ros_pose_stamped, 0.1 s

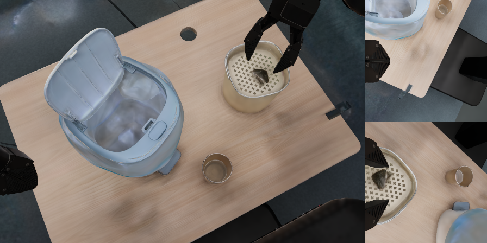R 402 -299 169, -19 34 -92, 83 56 4, 58. L 331 203 340, -21 -11 -97, -45 89 0, 0. Camera 157 30 835, 29 -15 -95, -45 -89 0
right_pose: {position: {x: 0.4025, y: -0.2991, z: 0.1687}, orientation: {x: -0.458, y: -0.866, z: -0.109, w: 0.167}}
right_gripper: {position: 0.0585}
left_pose: {position: {x: 0.3309, y: 0.2030, z: 0.3396}, orientation: {x: 0.228, y: -0.966, z: 0.029, w: 0.117}}
left_gripper: {position: 0.0000}

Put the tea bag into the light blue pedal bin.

right_pose: {position: {x: 0.4023, y: -0.3001, z: 0.1642}, orientation: {x: -0.326, y: -0.931, z: -0.098, w: 0.132}}
right_gripper: {position: 0.0428}
left_pose: {position: {x: 0.3310, y: 0.2032, z: 0.3396}, orientation: {x: 0.229, y: -0.966, z: 0.029, w: 0.116}}
